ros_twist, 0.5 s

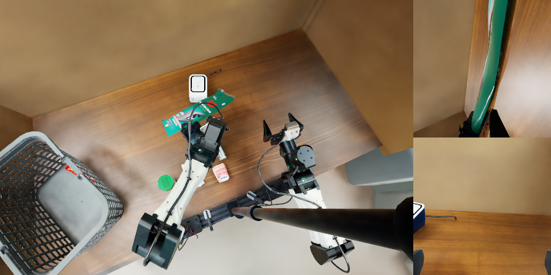R 244 -279 205, 99 -14 2, -14 -98 12, 101. L 352 67 211, 83 21 -52, -50 -15 -85, 9. Camera 52 100 936, 30 -12 -95, -37 -93 0

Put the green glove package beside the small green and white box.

right_twist: {linear: {x: 0.000, y: 0.000, z: 0.000}, angular: {x: 0.00, y: 0.00, z: 0.00}}
right_gripper: {position: 0.101}
left_twist: {linear: {x: -0.001, y: -0.037, z: -0.184}, angular: {x: -0.01, y: 0.03, z: -0.08}}
left_gripper: {position: 0.000}
